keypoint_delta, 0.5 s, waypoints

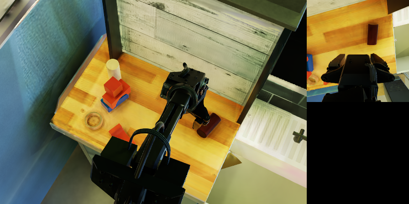R 71 754 310, 3 100 3, 75 0 -66, 51. Camera 843, 0 91 41, 100 0 0

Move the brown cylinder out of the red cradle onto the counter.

R490497498501500503510498500
